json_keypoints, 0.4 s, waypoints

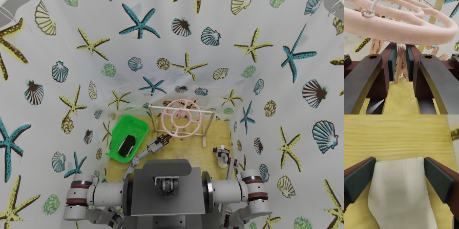R 397 -435 22, 53 -18 -83, -18 -98 9, 64. L 440 -24 245, 61 -80 -4, -77 -60 21, 12. Camera -95 -10 1450, 50 -2 -86, -2 -100 1
{"right": {"points": [334.1, -413.5, 121.9, 404.9, -393.6, 18.2, 390.0, -475.7, 26.1]}, "left": {"points": [367.5, 71.5, 249.3, 427.7, -33.5, 248.3, 452.5, -14.3, 241.5]}}

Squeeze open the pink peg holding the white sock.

{"right": {"points": [368.3, -420.5, 130.1, 432.2, -401.8, 22.7, 418.6, -479.6, 30.3]}, "left": {"points": [367.4, 71.5, 249.2, 432.3, -29.9, 246.9, 447.7, -18.0, 242.7]}}
